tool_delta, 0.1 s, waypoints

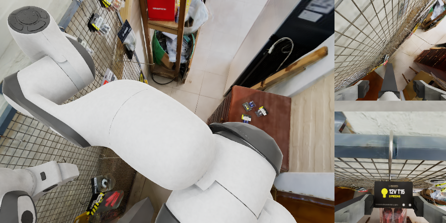R -349 523 297, -32 94 10, 27 -1 96, 58. L -361 617 -44, 3 100 -4, 88 -1 47, 78. Camera 1108, 0 95 32, 100 0 0

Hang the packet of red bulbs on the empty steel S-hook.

R494500501500497499498
